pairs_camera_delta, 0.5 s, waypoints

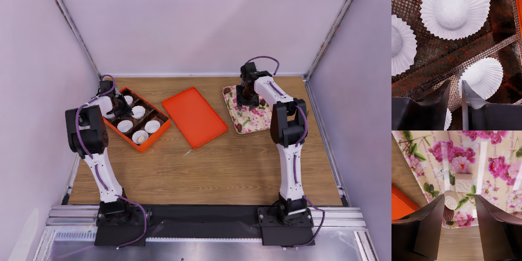R 234 -108 1109, 2 20 98, 100 -1 -2, 45. L -322 -81 1134, 8 -2 100, 86 -51 -8, 17. Camera 952, -2 -53 -85

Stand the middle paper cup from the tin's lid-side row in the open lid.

R: position x=+0 y=+1 z=+0 rotation rx=-0.2 ry=-0.4 rz=-0.4 grip=+1 | L: position x=+0 y=-1 z=-2 rotation rx=-0.2 ry=+0.1 rz=+0.3 grip=-17
